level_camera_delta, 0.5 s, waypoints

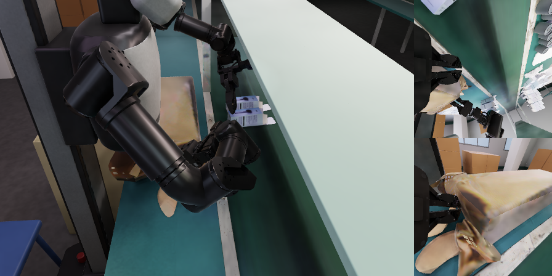R -121 743 875, -58 67 47, 66 72 -22, 2. L 105 669 1121, 6 62 -78, -44 -69 -58, 3. Camera 818, 0 58 81, 100 0 0

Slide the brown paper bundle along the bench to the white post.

R499480534508502501501 L500500500500500500501
